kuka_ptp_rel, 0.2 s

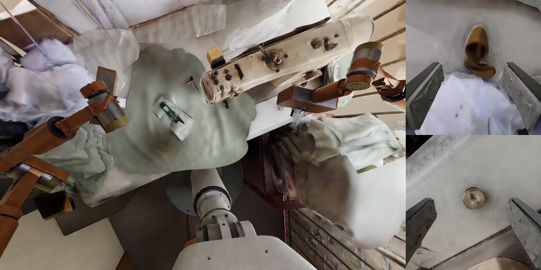R joints 140 -55 -139 -104 69 100 -98, 339 -318 45, -7 0 -100, 26 96 -2, 51. L joints 57 82 -45 -103 -24 124 40, 393 355 70, 9 34 -94, -97 24 -1, 44. Camera 276 73 680, -4 -7 -100, -6 -100 8

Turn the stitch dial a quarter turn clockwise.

R: PTP_REL {A1 6.29, A2 -1.70, A3 -3.13, A4 -4.47, A5 -5.97, A6 9.31, A7 -8.89}
R: GRIP(51.7)
L: GRIP(44.0)
